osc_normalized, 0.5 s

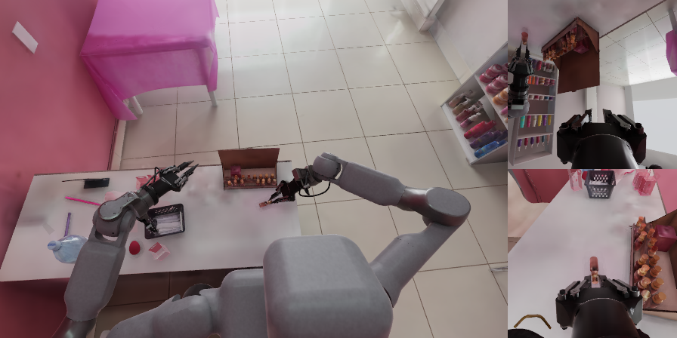R 369 -22 37, -18 66 -73, 97 26 -1, 14. L 445 251 278, 71 -63 -31, 67 74 2, 21. Camera 52 53 1045, 43 -1 -90, -5 -100 -1

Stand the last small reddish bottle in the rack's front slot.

[0.001, 0.004, 0.013, 0.002, -0.006, 0.003, 1.00, 0.000, 0.000, 0.000, 0.000, 0.000, 0.000, 0.53]
